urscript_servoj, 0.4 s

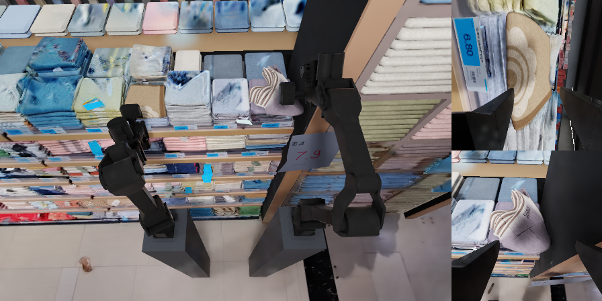R joints 1 69 72 -44 0 -1, 348 -222 285, 76 1 -65, 3 -100 2, 86. L joints 25 92 26 47 21 -84, 388 338 111, 95 4 -31, 31 2 95, 51. Camera -197 27 872, 50 -1 -87, -2 -100 0
servoj([0.0175, 1.2037, 1.2606, -0.7682, 0.0027, -0.0180]) # right
rq_move(1) # right
servoj([0.4348, 1.5989, 0.4476, 0.8169, 0.3752, -1.4585]) # left
rq_move(105) # left

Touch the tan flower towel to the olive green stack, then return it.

servoj([0.4301, 1.2999, 0.7465, -0.0875, 0.3108, -1.3674]) # left
rq_move(45) # left
